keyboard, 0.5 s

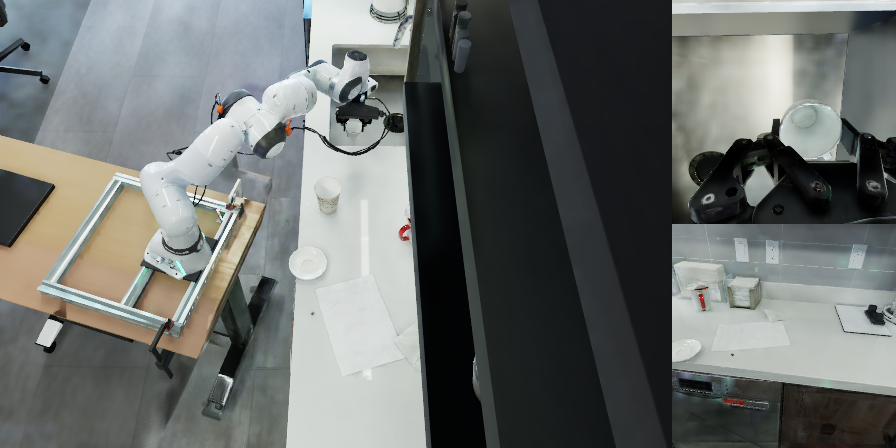R 66 1593 1460, -1 100 -4, -100 -1 4, 64. Camera 1570, 0 84 54, 100 0 0

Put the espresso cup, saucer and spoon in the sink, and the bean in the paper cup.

> f71 w2 x40
